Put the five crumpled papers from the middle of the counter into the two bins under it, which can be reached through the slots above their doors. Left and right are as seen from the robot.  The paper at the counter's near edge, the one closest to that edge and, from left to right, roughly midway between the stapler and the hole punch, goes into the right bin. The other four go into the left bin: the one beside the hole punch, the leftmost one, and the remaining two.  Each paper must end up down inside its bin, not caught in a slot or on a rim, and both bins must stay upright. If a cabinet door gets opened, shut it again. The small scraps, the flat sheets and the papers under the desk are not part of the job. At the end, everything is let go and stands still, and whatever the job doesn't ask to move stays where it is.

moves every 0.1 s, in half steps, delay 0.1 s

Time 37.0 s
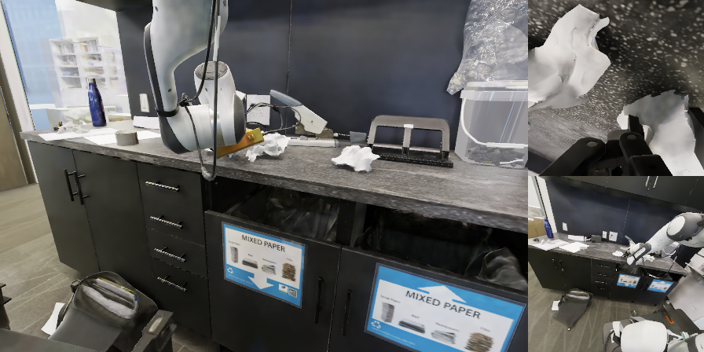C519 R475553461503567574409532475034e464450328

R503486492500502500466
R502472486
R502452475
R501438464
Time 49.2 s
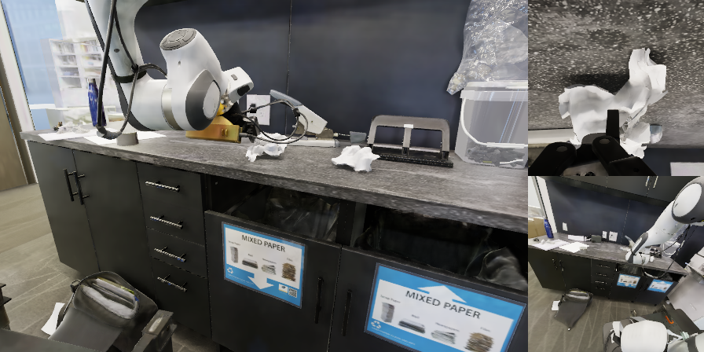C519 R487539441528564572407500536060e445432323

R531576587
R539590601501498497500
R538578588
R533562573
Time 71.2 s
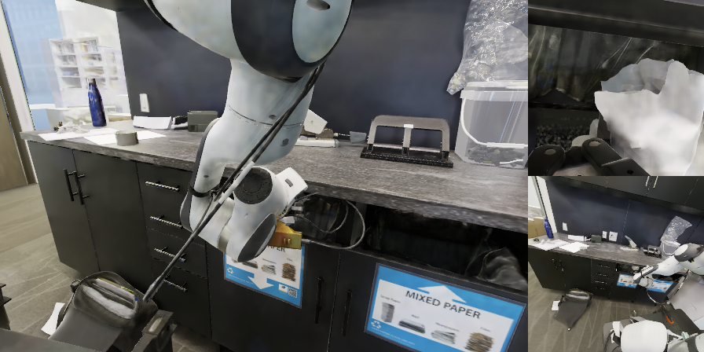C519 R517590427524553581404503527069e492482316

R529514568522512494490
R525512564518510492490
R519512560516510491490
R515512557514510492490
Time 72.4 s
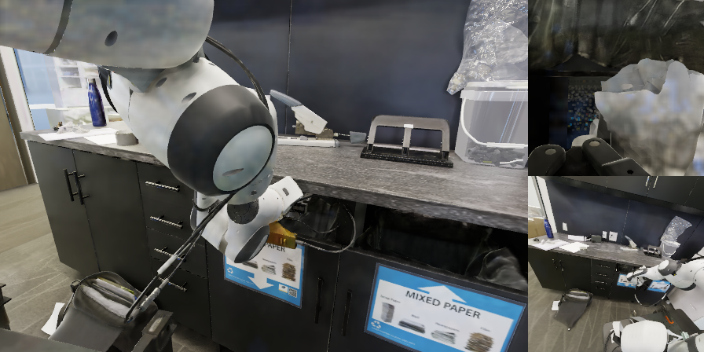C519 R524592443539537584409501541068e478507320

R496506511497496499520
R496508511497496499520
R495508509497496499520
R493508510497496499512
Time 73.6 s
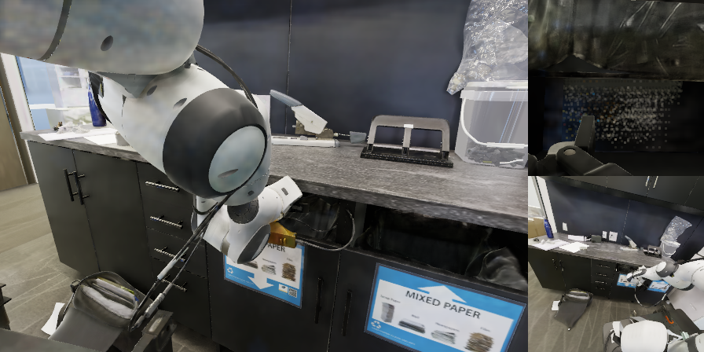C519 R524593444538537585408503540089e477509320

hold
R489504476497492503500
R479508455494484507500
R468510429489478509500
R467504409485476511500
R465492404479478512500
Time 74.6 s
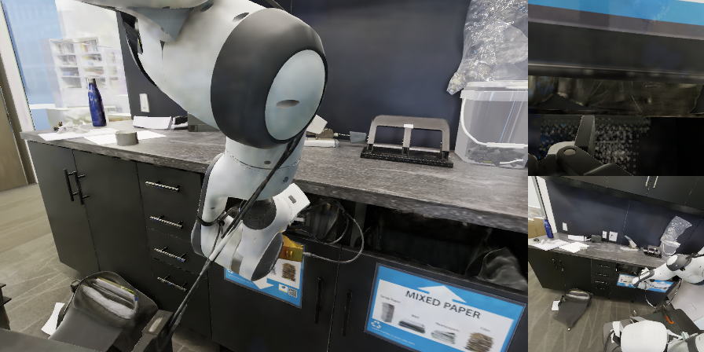C519 R519598429524550583404501527089e489494317

R437462377457486513500
R437456366453490513500
R437450357449496513500
R436438355450502512500
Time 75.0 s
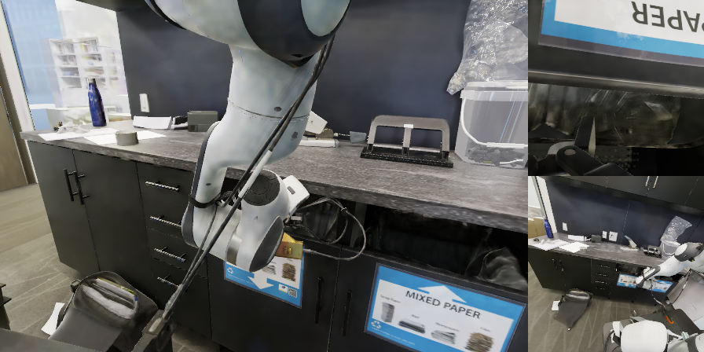C519 R513596417517564575402500522089e492476316

R432428357451506509500
R433414368461512507500
R433404377469518505500
R443402403486524502500
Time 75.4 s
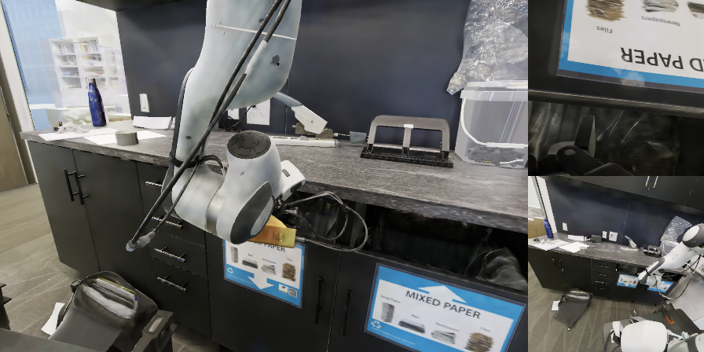C519 R507588401518579559404501528089e485453317

R452404425498528501500
R467420451509524496500
R478438471515520493500
R487464477510510493500
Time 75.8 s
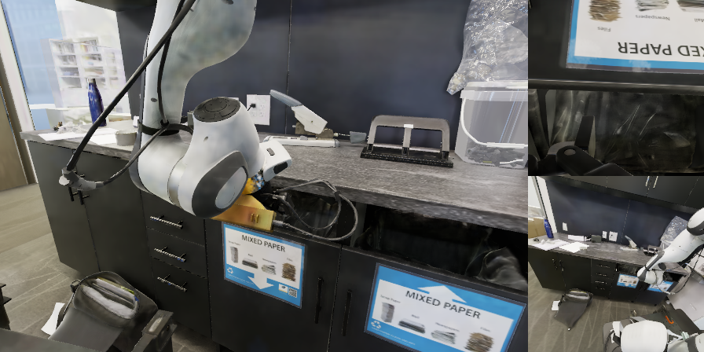C519 R503578397524578558408500539089e478442317

R491482480505502496500
R494490481
R494490481
R490490483
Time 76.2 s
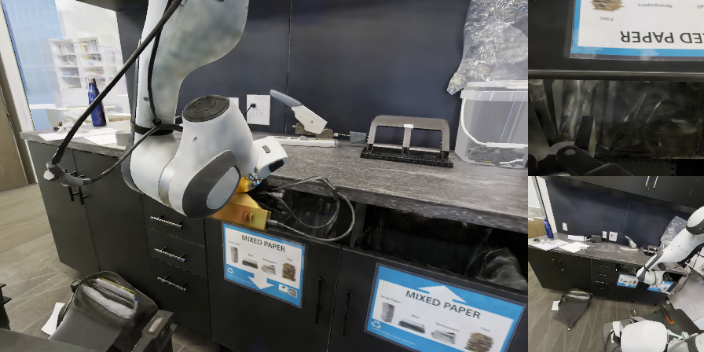C519 R503576396527576559409500542089e477441318

R488490483
R486490484
R486490484
R486490484
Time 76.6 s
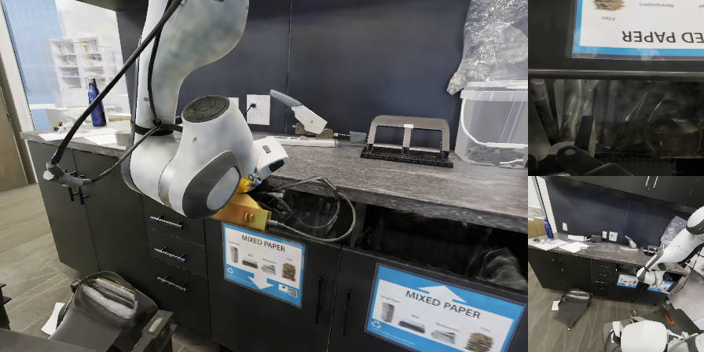C519 R504576396528576559409500542089e477441318

R488492488
R490492493
R495492498
R498492501
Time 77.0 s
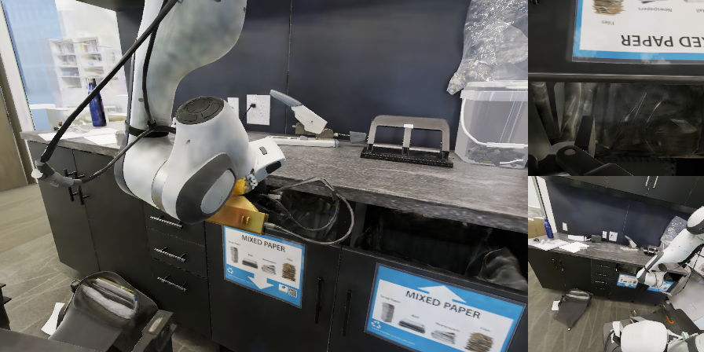C519 R502576394528575560409500542089e476441317

R501494502
hold
hold
R502504499
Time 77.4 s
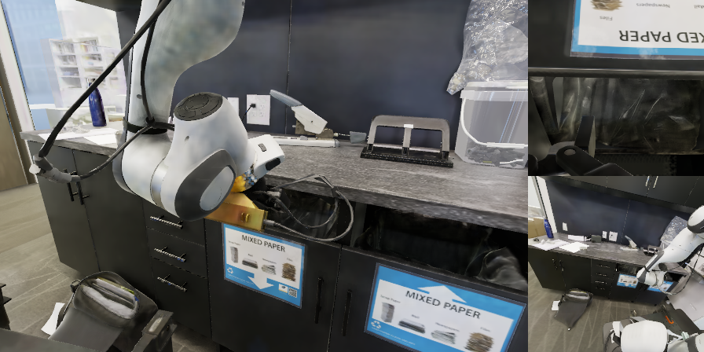C519 R502574394528575560409500542089e476440317

R502504499
R502504499
R502504499
R502504499
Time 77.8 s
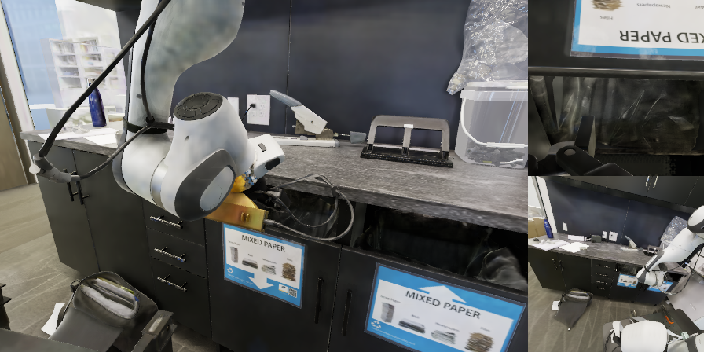C519 R502574394528575560409501541089e476440317

R500504500
hold
hold
hold
hold
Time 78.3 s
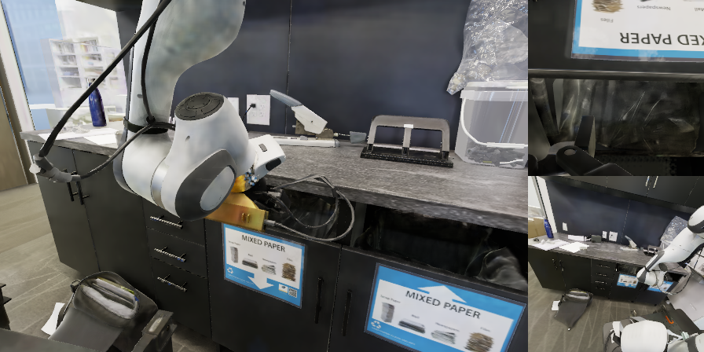C519 R502575394527575560409500541089e476440317

hold
hold
hold
hold
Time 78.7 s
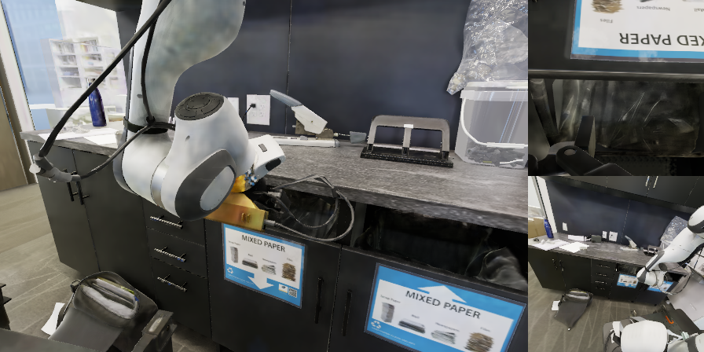C519 R502575394527575560409500541089e476440317

hold
hold
hold
hold
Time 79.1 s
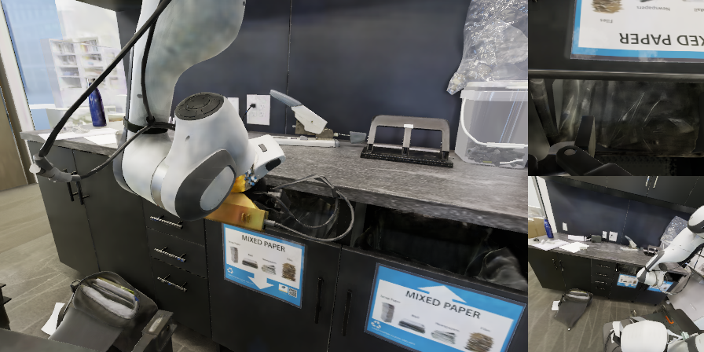C519 R502575394527575560409500541089e476440317

hold
hold
hold
hold
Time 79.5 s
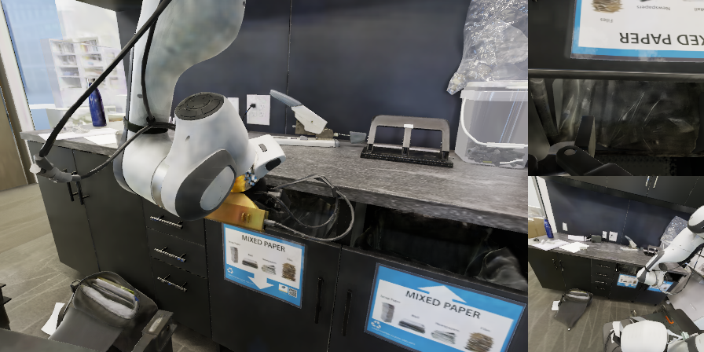C519 R502575394527575560409500541089e476440317

done
